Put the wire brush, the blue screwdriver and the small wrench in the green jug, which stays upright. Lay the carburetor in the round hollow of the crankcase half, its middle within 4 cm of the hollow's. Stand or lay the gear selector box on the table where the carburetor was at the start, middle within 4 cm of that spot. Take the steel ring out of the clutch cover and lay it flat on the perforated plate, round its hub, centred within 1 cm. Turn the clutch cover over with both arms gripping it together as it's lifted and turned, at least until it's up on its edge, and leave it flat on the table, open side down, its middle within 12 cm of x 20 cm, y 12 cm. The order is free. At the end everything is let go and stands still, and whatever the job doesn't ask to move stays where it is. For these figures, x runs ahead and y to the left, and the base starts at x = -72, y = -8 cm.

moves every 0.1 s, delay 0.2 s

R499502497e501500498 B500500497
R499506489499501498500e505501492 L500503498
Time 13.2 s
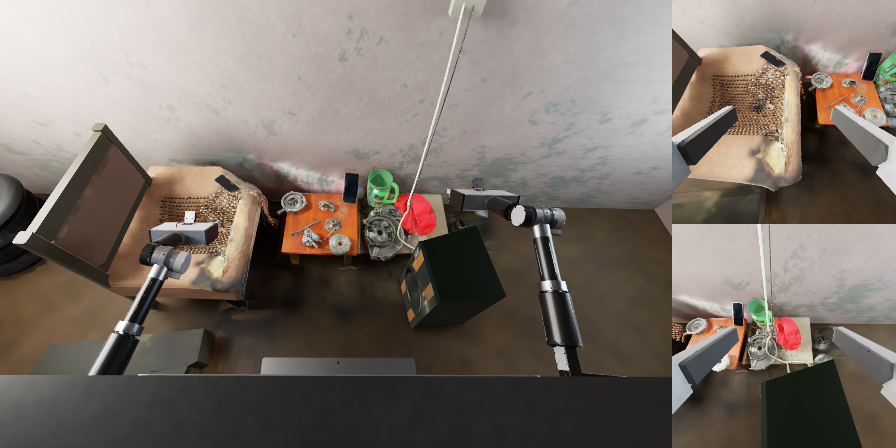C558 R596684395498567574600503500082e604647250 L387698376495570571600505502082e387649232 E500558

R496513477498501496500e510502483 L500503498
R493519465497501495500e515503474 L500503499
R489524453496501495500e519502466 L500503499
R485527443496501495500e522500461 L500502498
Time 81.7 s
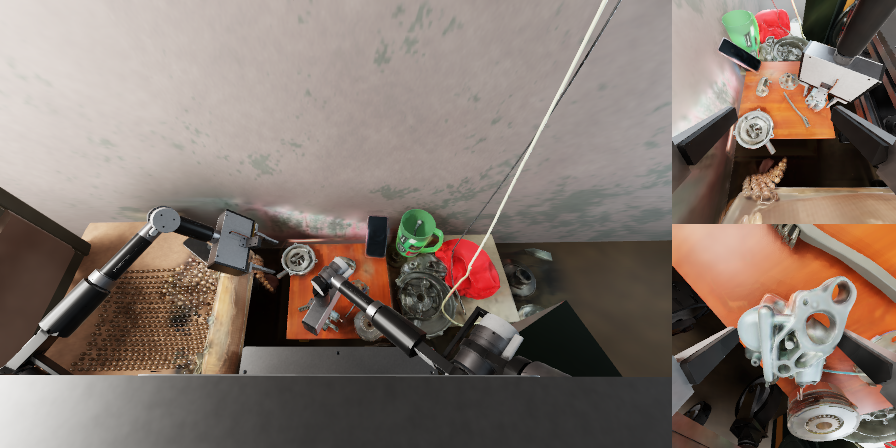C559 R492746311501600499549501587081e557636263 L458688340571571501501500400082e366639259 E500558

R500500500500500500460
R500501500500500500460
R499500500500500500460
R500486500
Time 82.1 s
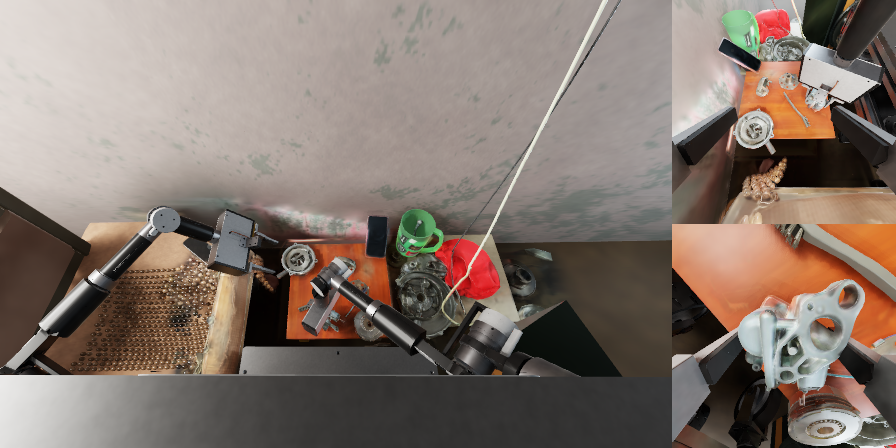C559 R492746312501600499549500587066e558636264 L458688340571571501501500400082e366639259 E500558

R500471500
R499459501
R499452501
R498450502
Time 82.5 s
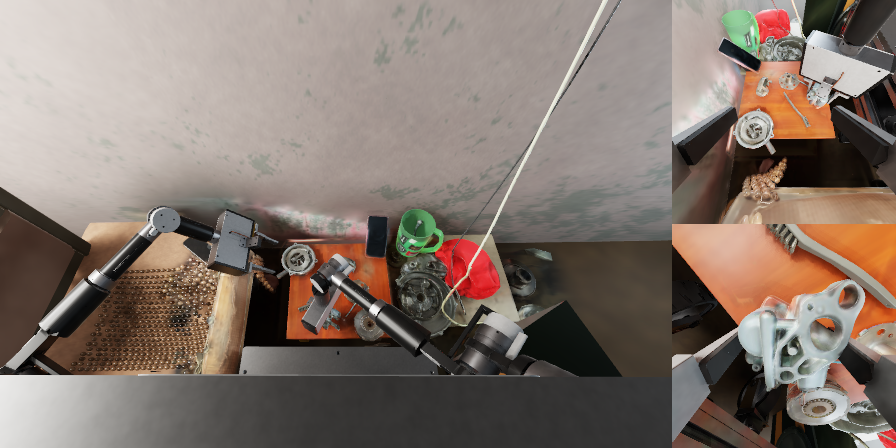C559 R493736311502600499548500587066e561638263 L458688340571571501501500400082e366639259 E500558

R498450502e512503508
R499460501e511501511
R500469503
R500484502
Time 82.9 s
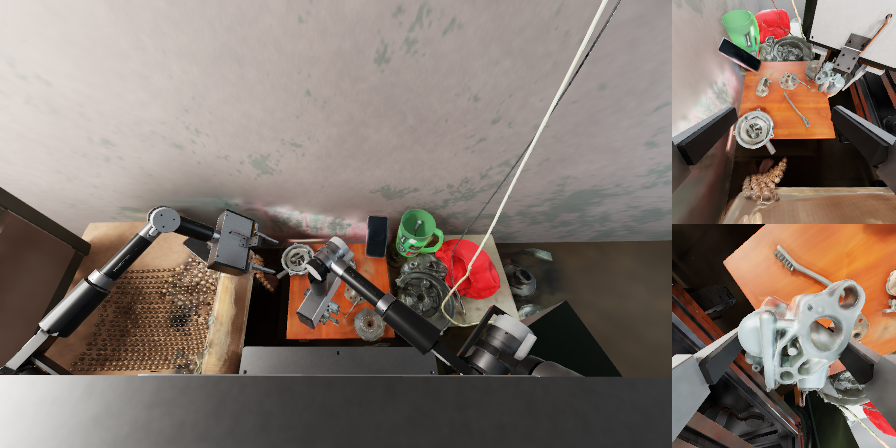C559 R491717311501600499549501587066e565640263 L458688340571571501501500400082e366639259 E500558

R499496502
hold
hold
hold
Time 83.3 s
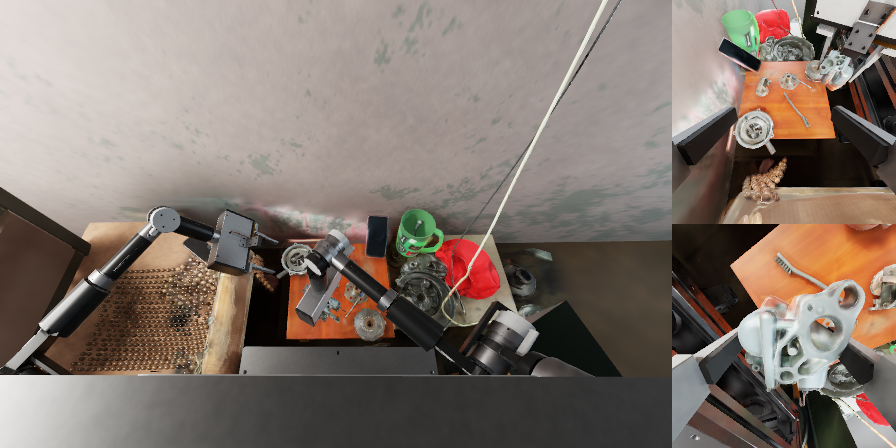C559 R492712311502600499548500588066e566640265 L458688340571571501501500400082e366639259 E500558

hold
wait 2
R514511506e510504499
R553538522497502501490e535512498
R605565539496505501490e564519495
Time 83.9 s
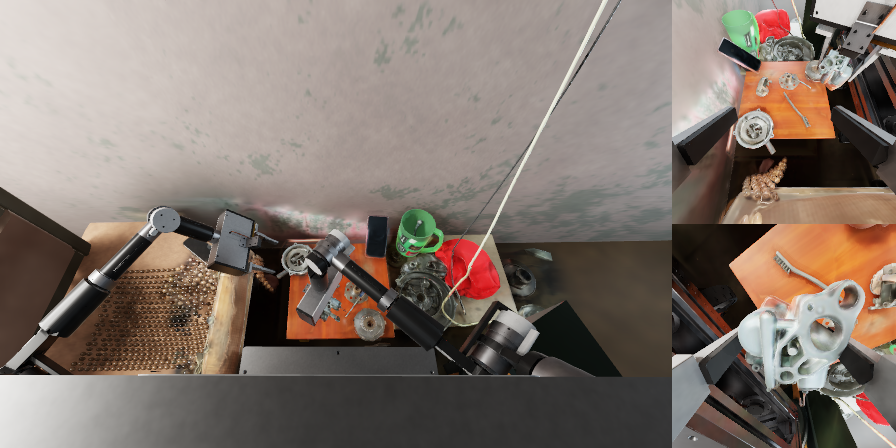C559 R492713312500600499548501588066e572641264 L458688340571571501501500400082e366639259 E500558

R650576546498508500490e585519490
R598545526499506500490e554511492
R604536521500506498490e551505490
R624536526503505499490e562503487
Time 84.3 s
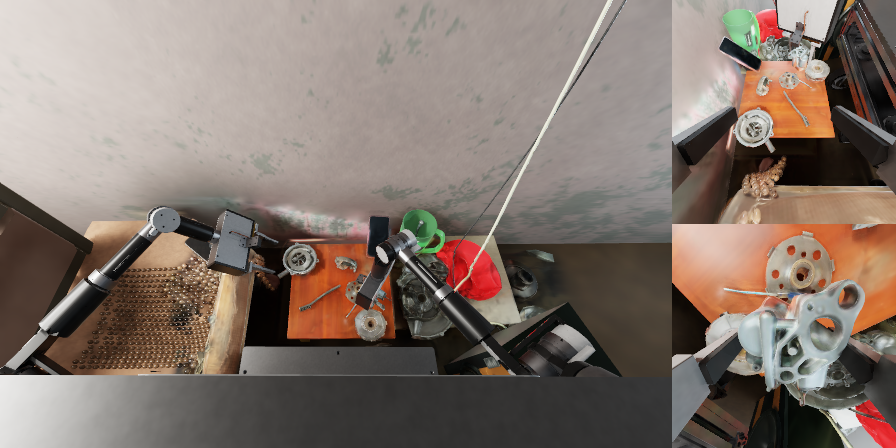C558 R537737326501600495555504583066e591645261 L455687339571571501501500400082e362638258 E500558

R613527519503506496490e553501488
R548510505501503498490e522500494
R508502500
hold
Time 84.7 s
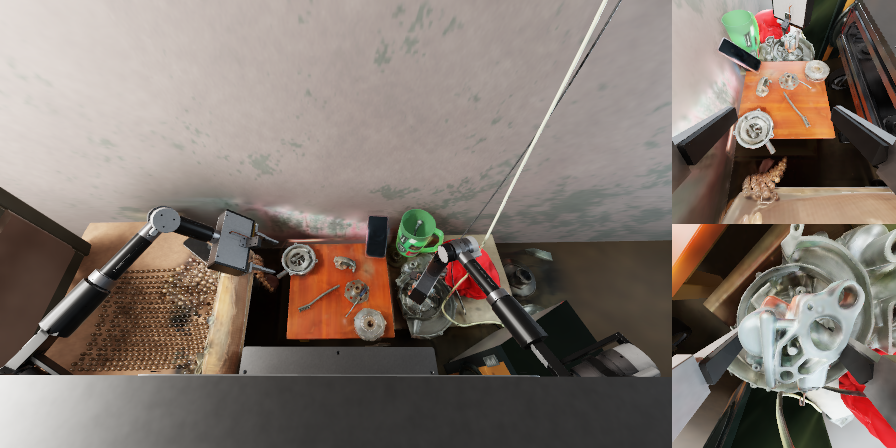C559 R576747334502600499560500580066e611647258 L458688340571571501501500400082e366639260 E500558

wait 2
R498505503
R497510506
R496511507
R496509506
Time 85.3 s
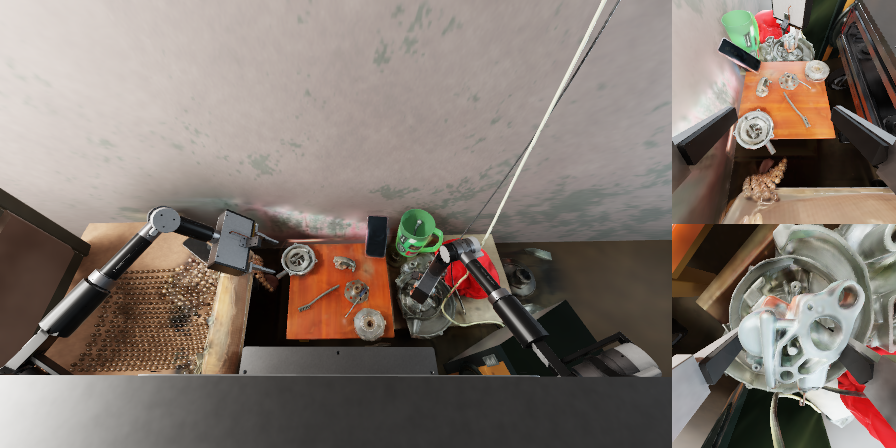C559 R575749335501600499560500580066e611647259 L458688340571571501501500400082e366639259 E500558

R498510503
R499513501
R500514500
R500514500
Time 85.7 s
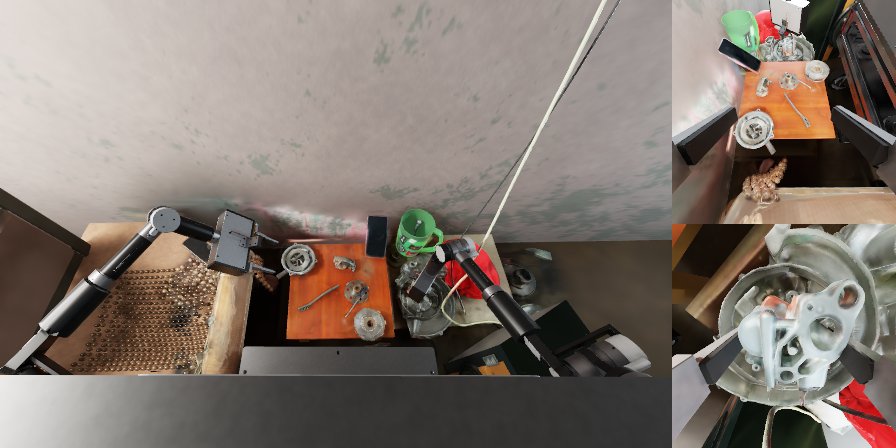C559 R574754337501600499560500580066e608646262 L458688340571571501501500400082e366639259 E500558

R500512499
R499510499
R499505500500500500516
R500501500500500500516
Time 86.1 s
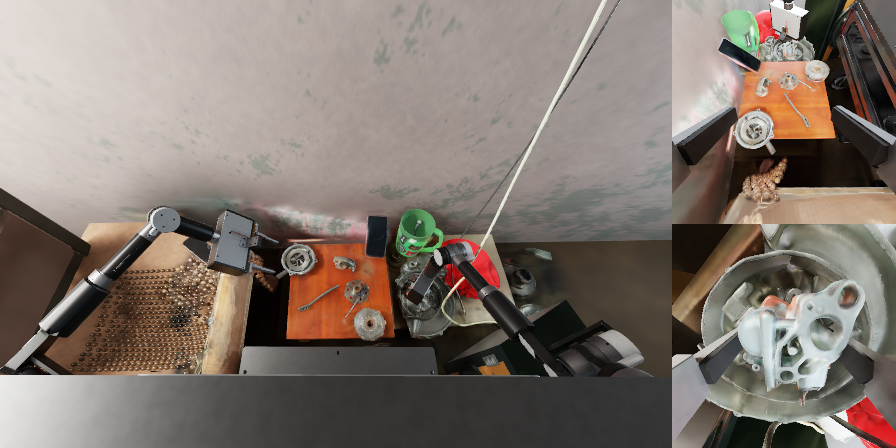C559 R574759337501600499560500580066e606646264 L458688340571571501501500400082e366639259 E500558

R500500500500500500509
hold
hold
hold
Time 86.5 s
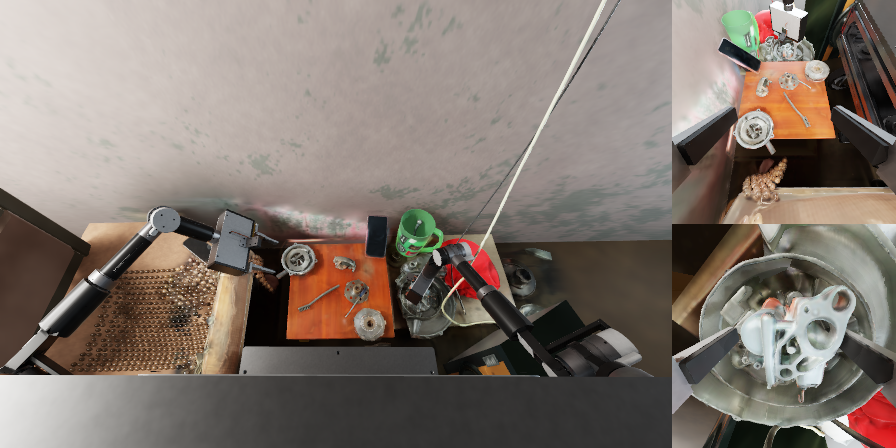C559 R574759337501600499559500580081e606646263 L458688340571571501501500400082e366639259 E500558

R501488500
R500475500
R500463501
R501457500
R501455501501500500460
R501455501501500500460
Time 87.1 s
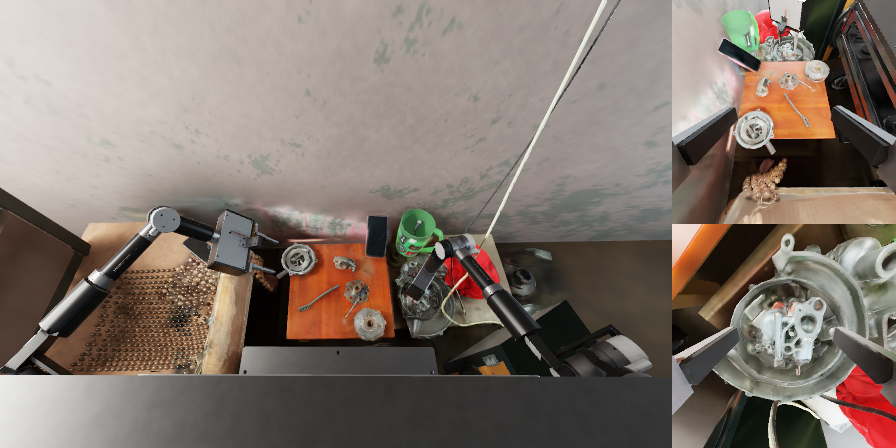C559 R572744338500600499559501581081e610646261 L458688340571571501501500400082e366639259 E500558

R501455501500500500460
R501455501500500500470
R500464502501500500490
R500473502
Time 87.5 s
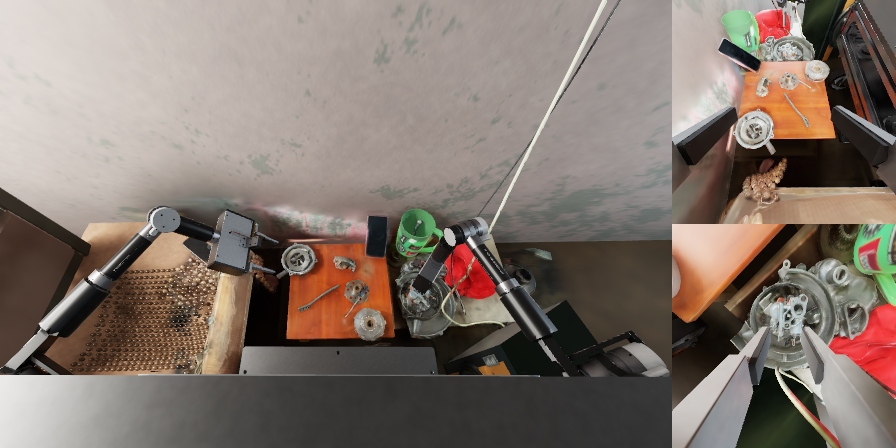C559 R573725337501600499559501581018e614646260 L458688340571571501501500400082e366639259 E500558

R500487501
R501497501
hold
hold
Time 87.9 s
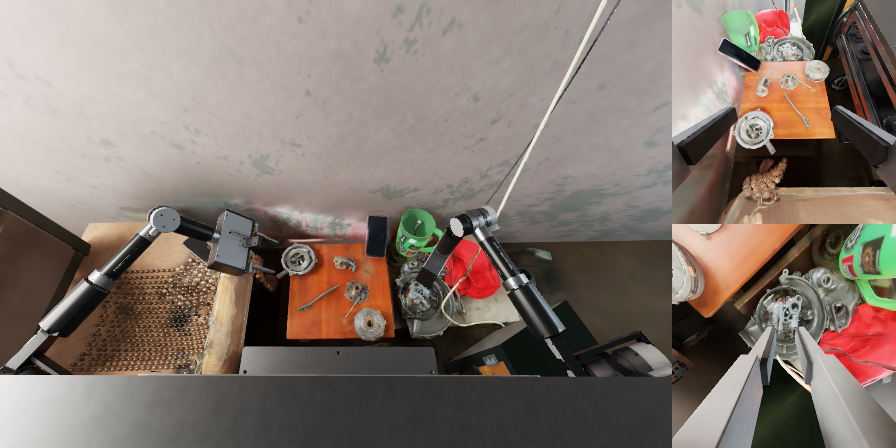C559 R573718337501600500559500581016e616646260 L458688340571571501501500400082e366639259 E500558

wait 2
R499501500e499500500
R498502499500502500500e498501500
R496504498500505499500e495501499
R494507497500507498500e492502499
R491510495500509498500e490503498
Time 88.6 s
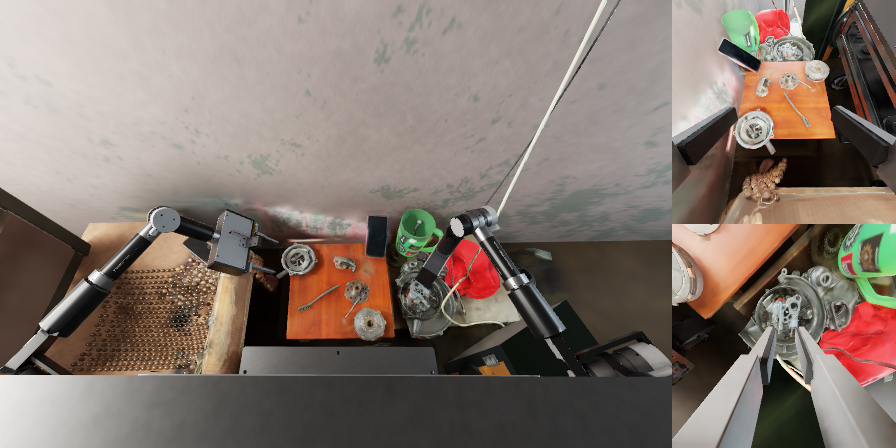C559 R573718338502600500562499578016e615646260 L458688340571571501501500400082e366639259 E500558

R489511494501511498500e488503496
R487513494501512497500e486503496
R485514493501513497500e484503496
R484514492502514497500e483503495
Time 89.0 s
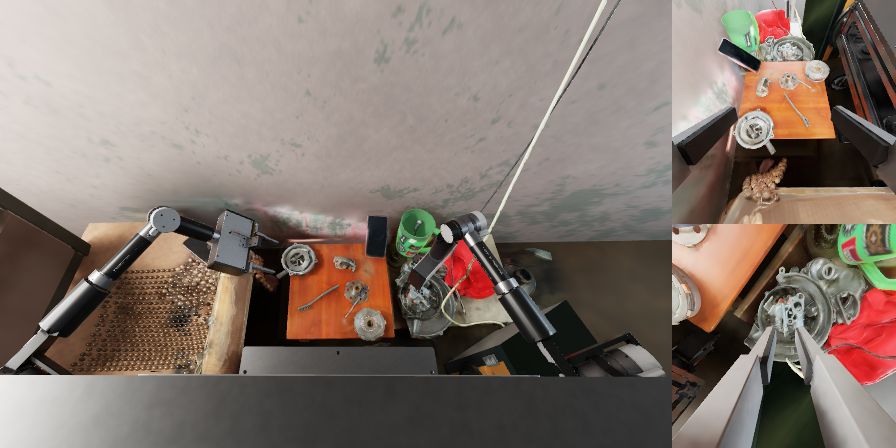C559 R569723336506600500574495567016e610647259 L458688340571571501501500400082e366639259 E500558

R482514491502516497500e482503494
R480515490503517497500e480503494
R480514490504516496500e479503493
R478514489504517496500e478502492
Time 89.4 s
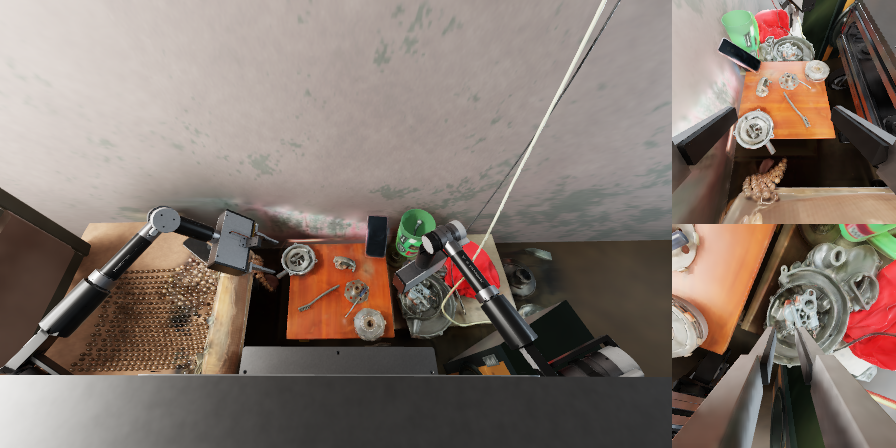C559 R562729333511599502588489546016e603648256 L458688340571571501501500400082e366639259 E500558

R476513489505518497500e477502492
R476512488506518498500e477501491
R475511488506517498500e477501491
R474510488506517498500e476500492
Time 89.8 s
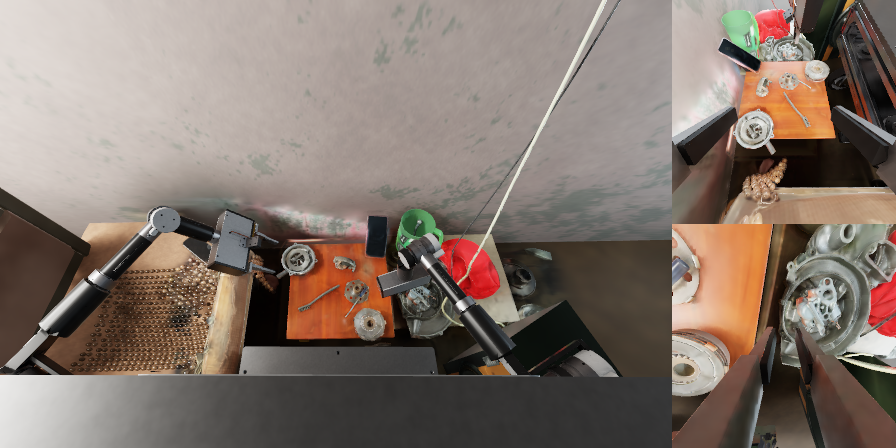C559 R554734328518598506596481519016e594649253 L458688340571571501501500400082e366639259 E500558

R472508489508517498500e476499491
R472506489508517499500e476499490
R472505489508516500500e477498490
R473504490509515500500e478498490
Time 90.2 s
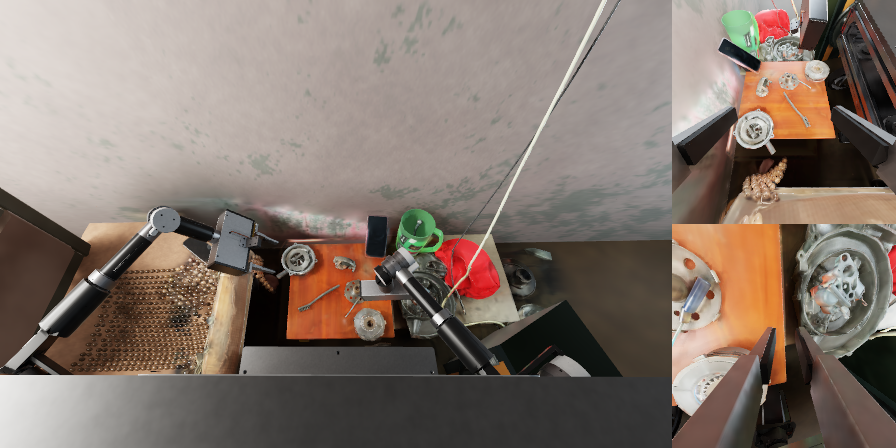C559 R543738324524596512597478490016e584648249 L458688340571571501501500400082e366639259 E500558

R473502490509514501500e479497490
R472501491509514502500e479497491
R473500492508513502500e480496492
R475499492508512502500e481496492
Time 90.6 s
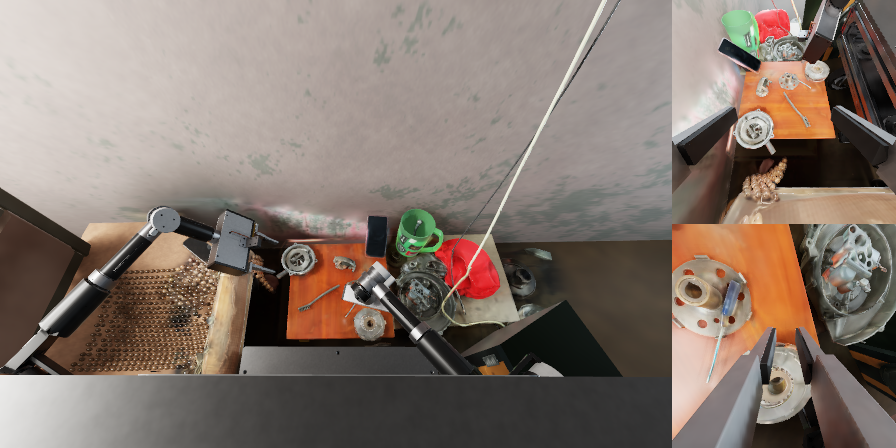C559 R532739321526594520592482464016e575647245 L458688340571571501501500400082e366639259 E500558

R476498493508511503500e483496492
R477497493507509503500e485496493
R480497495506508502500e486496494
R482497496506507502500e487496495
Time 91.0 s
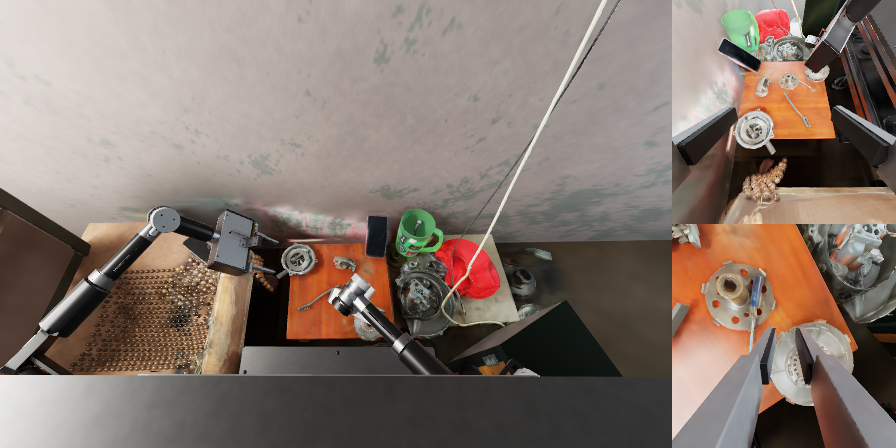C559 R523738318527593527585490447016e568645242 L458688340571571501501500400082e366639259 E500558

R484497496505506503500e491497495
R487498496504505502500e493498496
R491499497503503501500e494498497
R495499499e497499498
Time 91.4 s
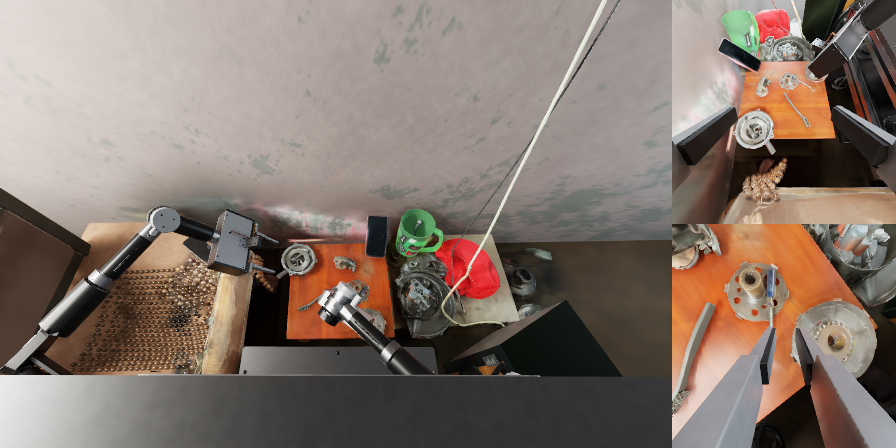C559 R517737317527591531579497439016e564644240 L458688340571571501501500400082e366639259 E500558

R498500499e499500499
hold
hold
hold
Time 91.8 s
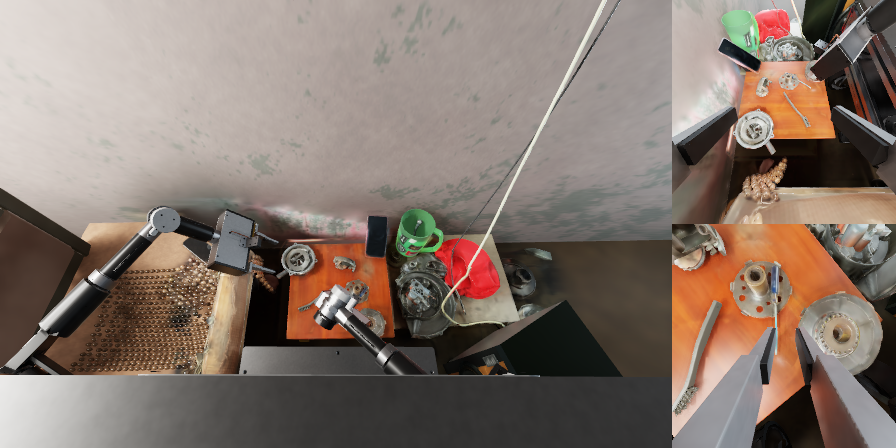C559 R515736317527591532579498438016e564644239 L458688340571571501501500400082e366639259 E500558

hold
R505501500500497501505
R511502499500494501505
R515504497500493499500
R515504498500492499500e526509498
R515503498500492500500e529509500
R517503499500492500500
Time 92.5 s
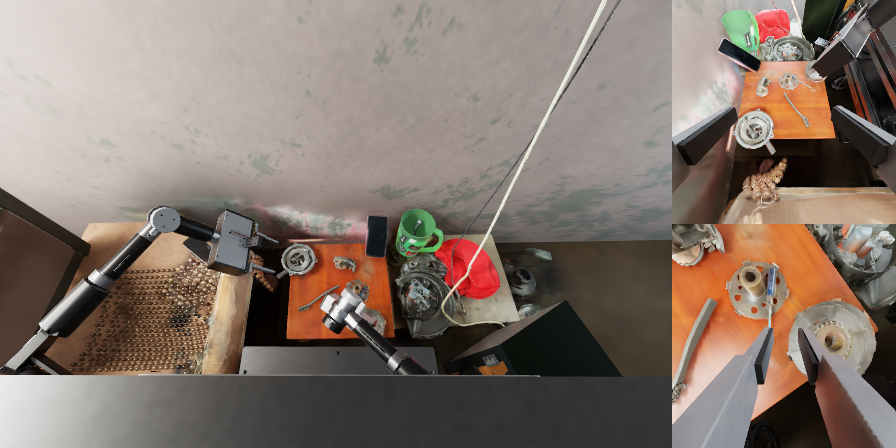C559 R519737315523591534585499447020e571647237 L458688340571571501501500400082e366639259 E500558

R516503500500492500500
R511503498500494499500
R511503498500494499500
R513503499500493500500
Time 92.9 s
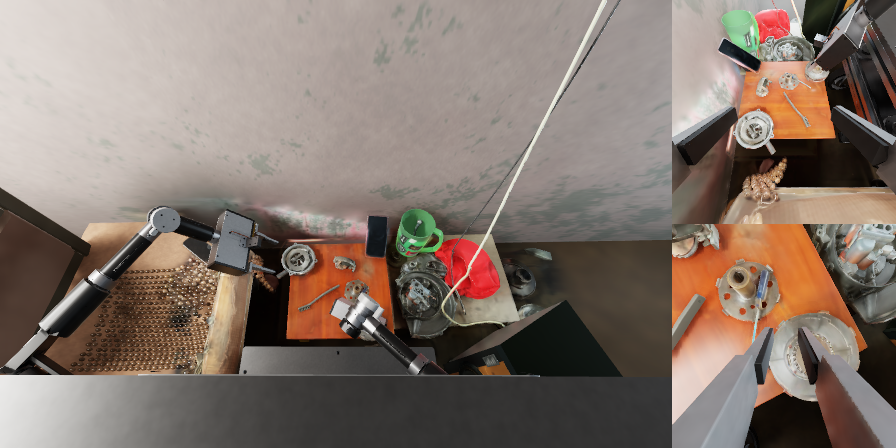C559 R525738315519591537590498456020e581649235 L458688340571571501501500400082e366639259 E500558

R516504498500492500500
R514503498500492500500
R512503499500495500500
R512503499500494500500
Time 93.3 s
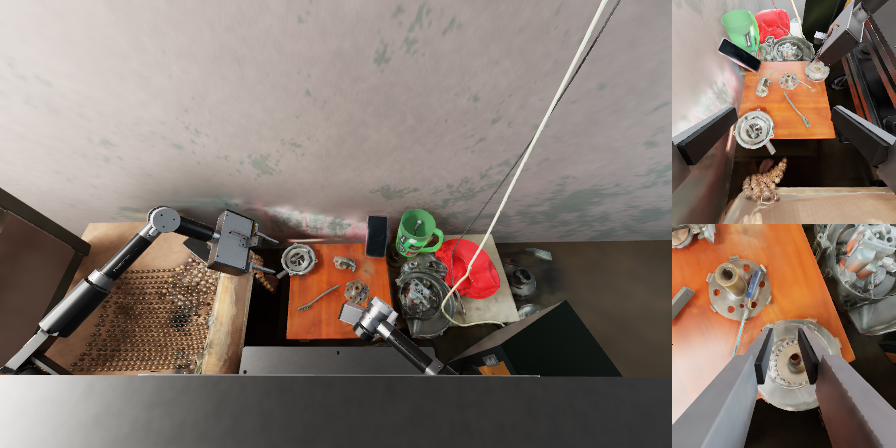C559 R530739315514591539594499467020e589651233 L458688340571571501501500400082e366639259 E500558

R513503498500492500500
R515503498500493499500
R514502499500493499500
R511502499500494500500e521501502
